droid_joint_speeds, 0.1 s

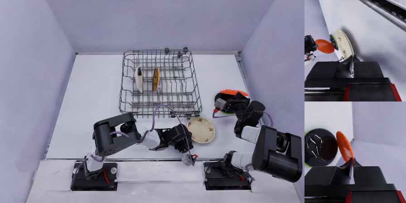R joints -22 76 14 46 -25 -95, 346 -402 131, 96 5 -27, 27 -1 96, 5. L joints -72 116 52 25 6 86, 169 -156 21, 14 -78 -62, -26 57 -78, 5. Camera -117 47 858, 50 -1 -86, -1 -100 1

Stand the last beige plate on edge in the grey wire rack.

[-0.15, -0.42, 0.27, -1.09, -0.21, 0.02, 0.47, -0.13, -0.07, -0.08, 0.09, -0.08, -0.08, 1.00]
